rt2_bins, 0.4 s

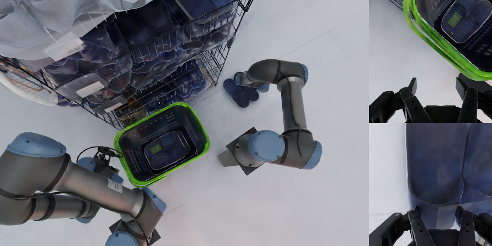R 382 -777 53, 16 18 -97, 2 98 18, 59. L 331 312 487, 0 1 -100, -83 -56 0, 72. Camera 96 -12 1729, 17 -11 -98, -56 -83 0

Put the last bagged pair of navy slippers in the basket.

0 87 148 186 129 129 173 202 128 128 128 128 128 128 45
